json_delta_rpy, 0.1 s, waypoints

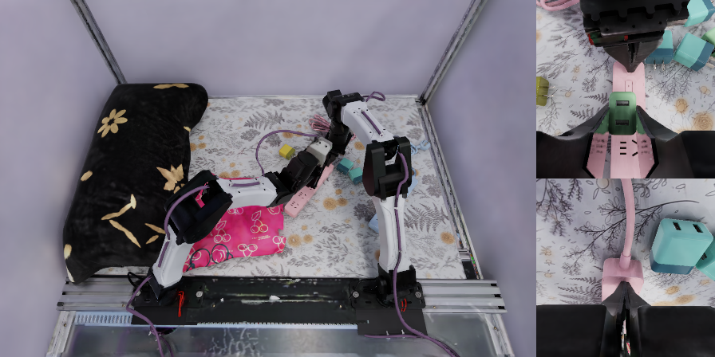R 425 -178 41, 3 -3 -100, -50 -87 1, 0. L 371 -127 78, 72 -54 -44, -61 -80 0, 27. Camera -181 3 952, 51 2 -86, 1 -100 -2

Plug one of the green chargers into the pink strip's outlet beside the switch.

{"right": {"position": {"x": 2.8, "y": -0.4, "z": -14.1}, "rotation": {"roll": 0.2, "pitch": 0.0, "yaw": -0.2}}, "left": {"position": {"x": -9.3, "y": 10.9, "z": -27.9}, "rotation": {"roll": 3.6, "pitch": 3.2, "yaw": -0.1}, "grip": 0.00}}
